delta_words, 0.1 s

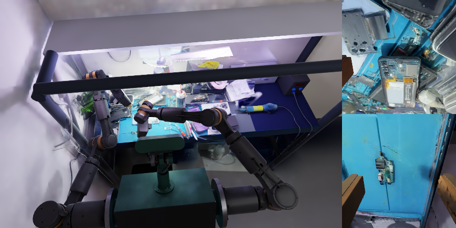R -196 1044 551, -27 96 5, 7 7 -100, 45. L -277 987 713, 22 96 15, -58 0 82, 72. Camera 1111, -2 85 53, 100 2 0

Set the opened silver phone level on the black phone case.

R right 15 up 17 near 5 tipaway 0 open 1 L right 0
